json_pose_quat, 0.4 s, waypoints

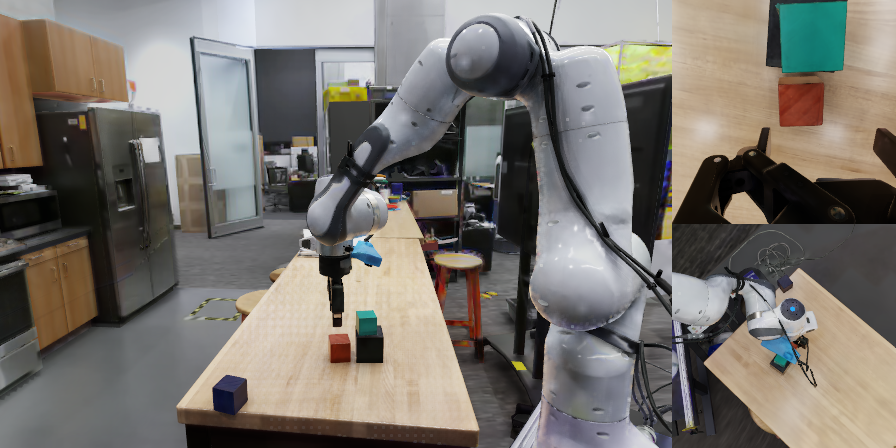R 513 -57 109, -2 -1 -100, -71 71 1, 88. Camera -75 641 529, 63 -75 -20, -77 -64 0
{"arm": {"position": [0.513, -0.057, 0.109], "rotation": [0.010, 0.381, -0.924, 0.000], "gripper": 0.088}}

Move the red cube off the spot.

{"arm": {"position": [0.527, -0.061, 0.093], "rotation": [0.001, 0.393, -0.920, -0.001]}}
